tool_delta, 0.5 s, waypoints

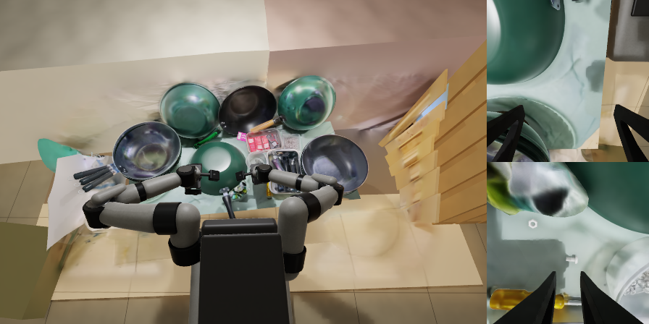R 81 1272 554, -4 100 9, -18 -10 98, 23. L -200 1120 464, -2 100 3, 4 3 -100, 89. Camera 1313, 1 89 46, 100 -1 0

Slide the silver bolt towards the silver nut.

R501505529500501498501
